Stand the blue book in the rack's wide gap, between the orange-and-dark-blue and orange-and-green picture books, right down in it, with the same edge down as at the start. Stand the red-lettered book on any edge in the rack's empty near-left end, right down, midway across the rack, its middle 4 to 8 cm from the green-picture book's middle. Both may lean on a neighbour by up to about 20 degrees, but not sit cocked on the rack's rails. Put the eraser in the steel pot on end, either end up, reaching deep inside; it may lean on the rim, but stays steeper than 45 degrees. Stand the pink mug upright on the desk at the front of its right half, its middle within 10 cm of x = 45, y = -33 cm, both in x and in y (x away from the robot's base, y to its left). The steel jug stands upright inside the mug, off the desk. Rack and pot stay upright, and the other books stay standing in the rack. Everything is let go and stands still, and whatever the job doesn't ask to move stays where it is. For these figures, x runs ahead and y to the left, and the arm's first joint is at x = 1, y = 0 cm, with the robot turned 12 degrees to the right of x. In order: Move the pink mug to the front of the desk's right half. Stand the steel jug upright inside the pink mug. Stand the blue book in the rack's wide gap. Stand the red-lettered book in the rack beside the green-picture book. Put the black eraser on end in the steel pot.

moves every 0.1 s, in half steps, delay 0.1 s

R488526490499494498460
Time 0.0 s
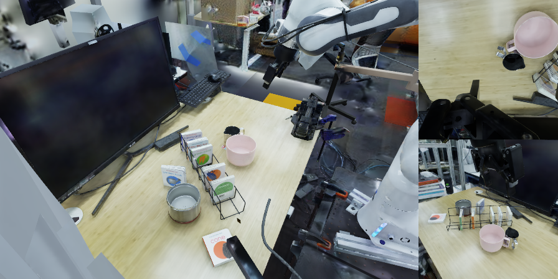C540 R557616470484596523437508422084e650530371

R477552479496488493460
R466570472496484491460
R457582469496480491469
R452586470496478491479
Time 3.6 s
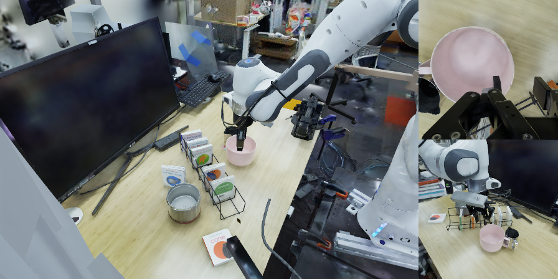C540 R532670447502600507480507402040e612536393

hold
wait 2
R500526500
R499554502
R501572502
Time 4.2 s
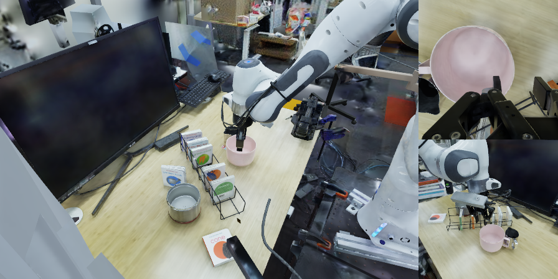C540 R531671448502600507480507402040e611537393

R504582501
R504570501
R504554501
R503534503
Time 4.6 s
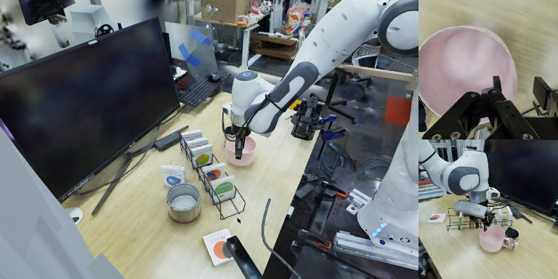C540 R531683447502600506480506402040e605540397

R503520503
R503508505502504501460
R503502505502504501460
R503500505502504501464
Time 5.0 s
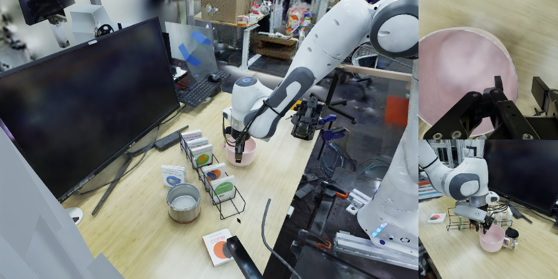C540 R531686447501600506481506402027e603542398

R503500503502504501474
R503500503500504500483
R505500504500504500493
R506500502
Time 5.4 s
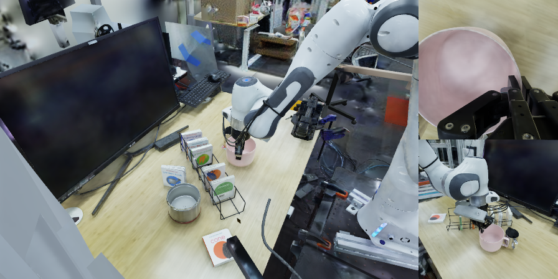C540 R531686447501600506480506402004e603542398

R506500502
R506500502
R506500502
R506500502
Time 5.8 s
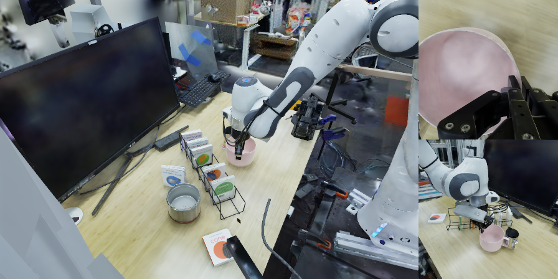C540 R531686448501600506479507403003e603541398

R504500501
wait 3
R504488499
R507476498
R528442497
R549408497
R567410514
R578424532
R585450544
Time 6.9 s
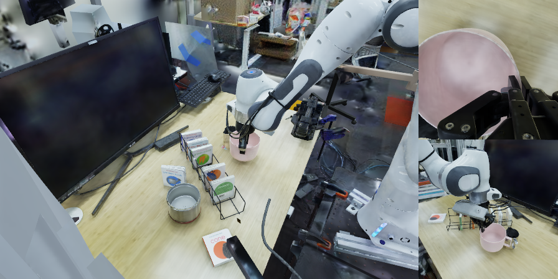C540 R537677451501600507477507403003e609538396

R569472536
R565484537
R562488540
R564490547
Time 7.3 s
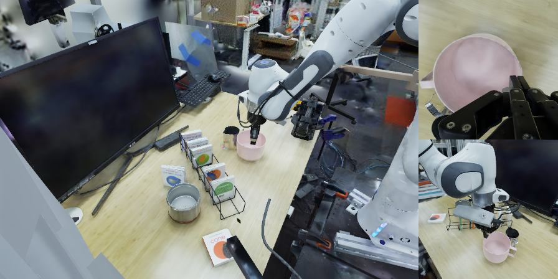C540 R548675460502600507477507403001e615536396

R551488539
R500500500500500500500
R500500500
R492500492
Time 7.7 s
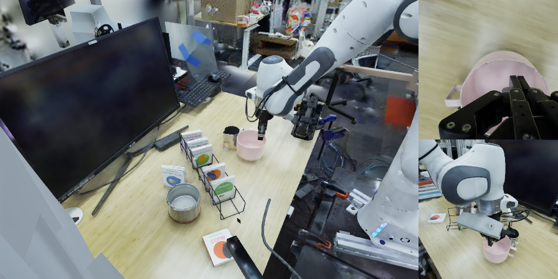C540 R554676465503600507477507403001e616536397

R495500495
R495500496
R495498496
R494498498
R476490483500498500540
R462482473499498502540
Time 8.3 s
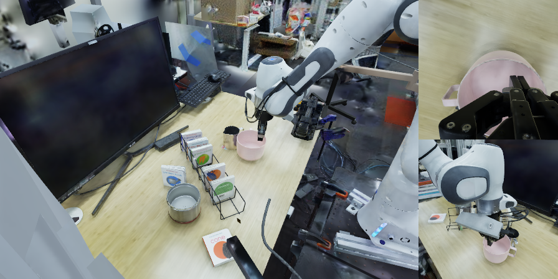C540 R554676464503600507477507403004e616536397

R452476464499498502537
R459476470499498502527
R462474473500500500518
R470474475500500500508
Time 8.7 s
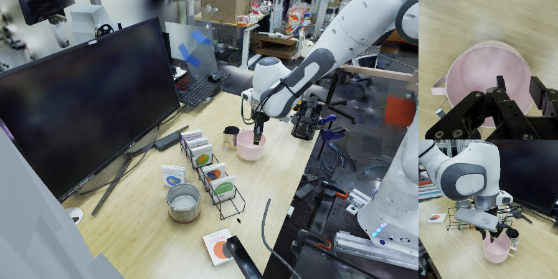C540 R549675461502600507479507403036e616536396

R472474475
R475476477
R479476480
R481478480
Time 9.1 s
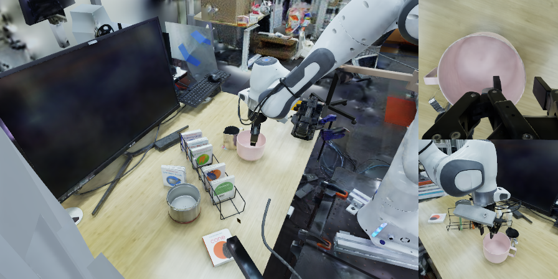C540 R546673458501600508479507403040e616535395

R481478480
R481478480
R484478483
R489480487
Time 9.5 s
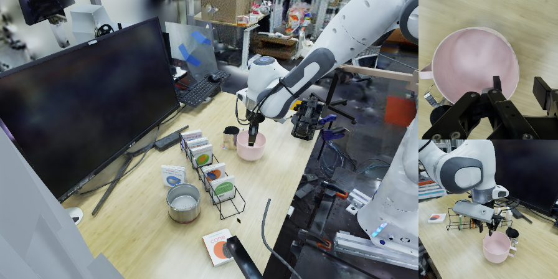C540 R543672457500600507479507403040e616535394

R494482490
R496484493
R496484493
R495486495
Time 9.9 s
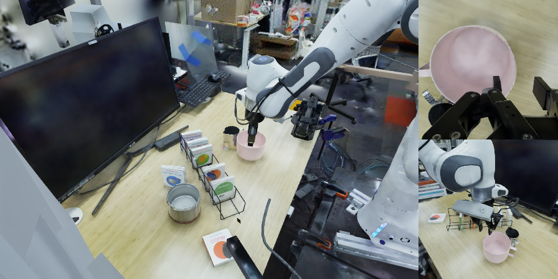C540 R543672456501600507479507403040e616535394

R497490497
R501496498
hold
hold
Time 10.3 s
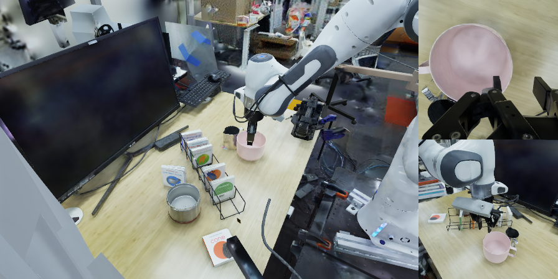C540 R542670455502600507479507403040e616535393

hold
hold
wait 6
R503532503499498502500
R505560505
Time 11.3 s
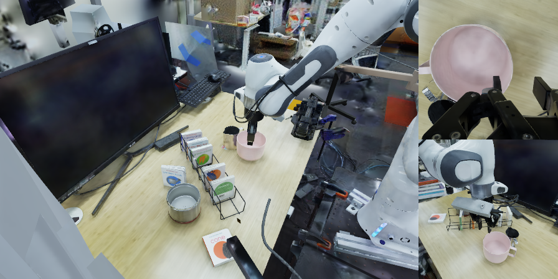C540 R543670455502600507479507403040e615535394

R502578507
R501586511
R499576512
R496560513
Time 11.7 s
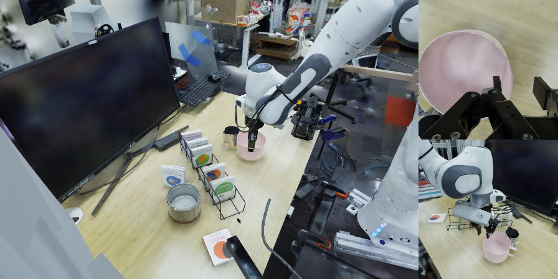C540 R544681454503600506479507402040e611537396

R494540513
R492526512
R492514512501498504460
R492508514501498504460
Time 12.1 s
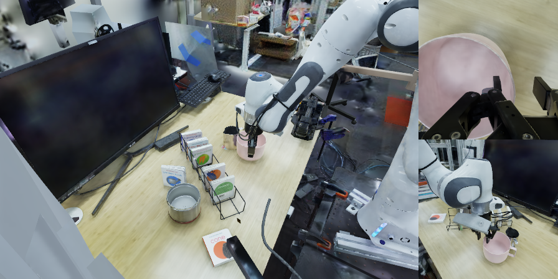C540 R544686454503600506479507402037e608539399

R492506512501498504464
R492504512501498504474
R490504512501498504484
R490504512501498502494
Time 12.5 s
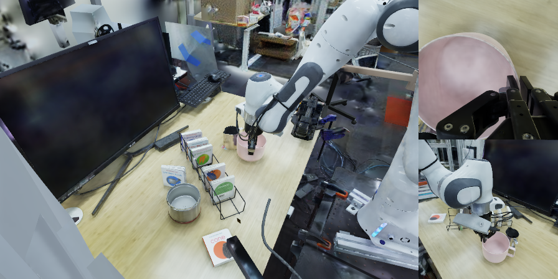C540 R544685455502600507479507402004e608539399

R493506509
R496506507
R496506507
R496504507
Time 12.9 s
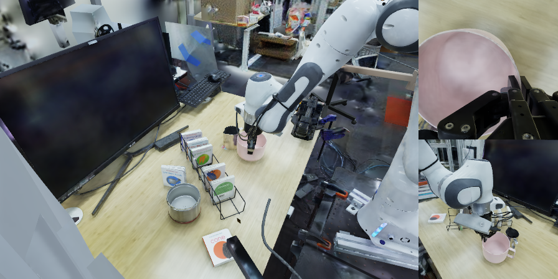C540 R544686455502600507480507402004e608540399

R498504506
R499504504
R500504500
R500504500
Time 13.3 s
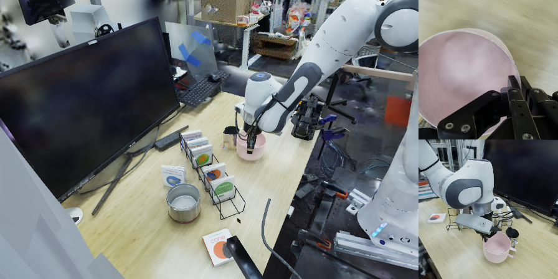C540 R543686456501600507480507402004e608539399

R500504500
R502492499
R504480499
R526446505
R545412510
R560412529
R571422543
R577444551
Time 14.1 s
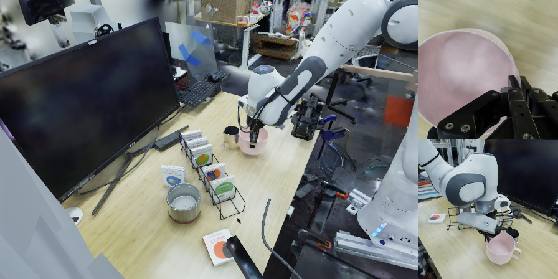C540 R548679463501600508480508402004e612538399

R564466532
R560478531
R555484534
R557488543
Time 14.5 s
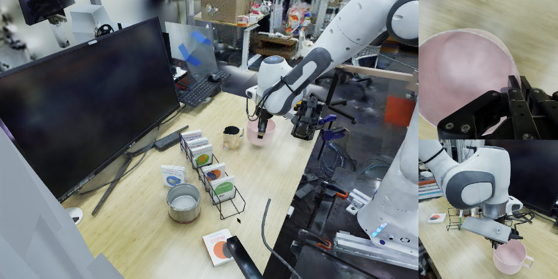C540 R557677472501600508480508402004e615537400

R546488536
R534504528
R517516519
R509524513
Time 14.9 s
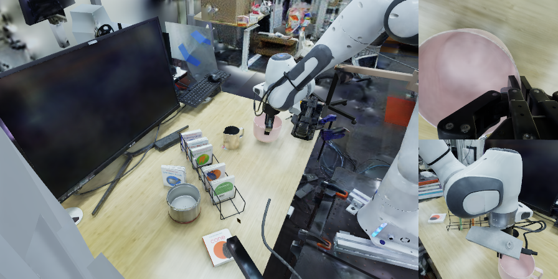C540 R564678478502600507480507402004e616537402

R503526513
R503522513
R499510510
R496506507
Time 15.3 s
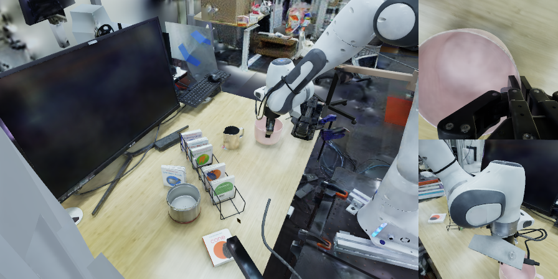C540 R566683479502600507480507402004e614539405

R495502503
R494502500
R492500498
R494502498
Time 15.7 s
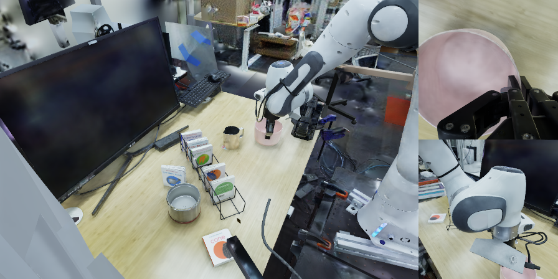C540 R566686480502600507480507402004e612540407

R495506496
R495506496
R495504496
R495504496
R495504496
R495504496
R495504496
R495504496
R495504496
R495504496498502501533
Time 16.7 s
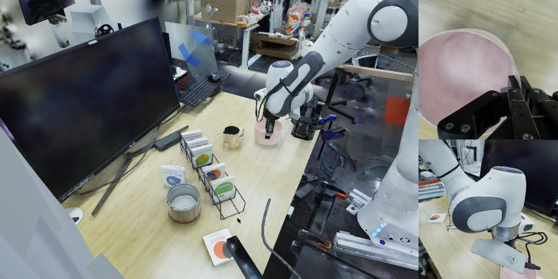C540 R566686480502600507480507402004e612541407

R495504496498502501533
R495504495499500502530
R493500496499500502520
R493494494499500502511
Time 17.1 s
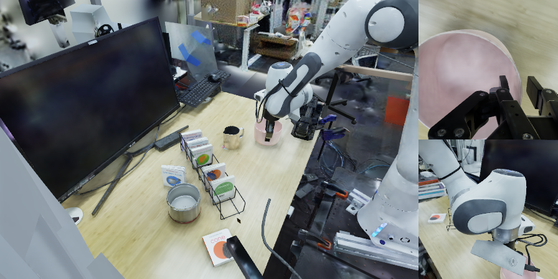C540 R566687480502600507480507402034e611541407

R495490495
R497490495
R501492496
R503492497
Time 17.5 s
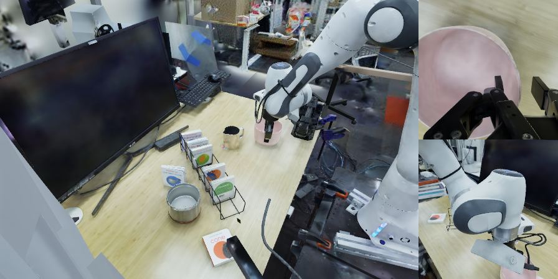C540 R565687480501600507480507402036e611541407

R503492497
R503492497
R504494495
R504496493
R506480493
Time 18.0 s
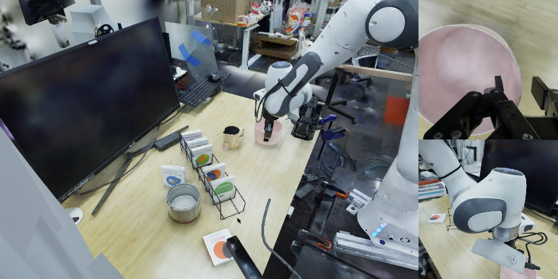C540 R565686481501600507480507402036e612541407

R506460493
R501424496
R496392499
R470404510501490498500
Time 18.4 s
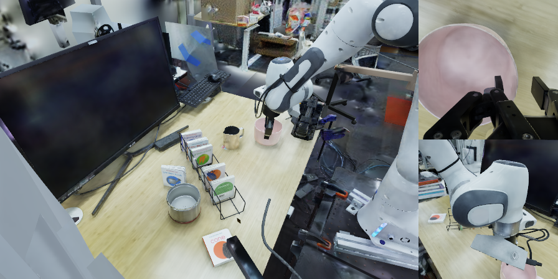C540 R564681480500600506480506402036e614539405

R446426522501484498500
R438458528501482496500
R424490535501480496500
R416510541502478494500
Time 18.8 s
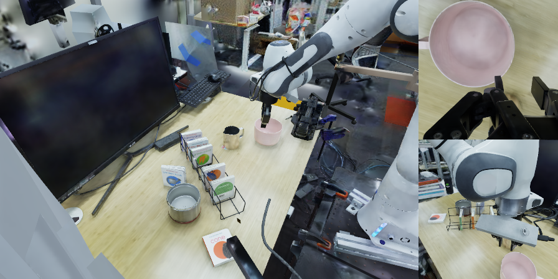C540 R557667481498600506487505401036e617537401

R411522546500478494500
R403528550500478494500
R402530554499478496500
R405530552499480496500
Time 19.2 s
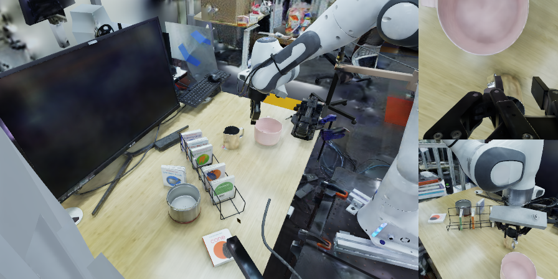C540 R546666485498600506497506400036e613539404

R426528544499484496500
R435528538499488496500
R445528534499492496500
R448528531501494496500
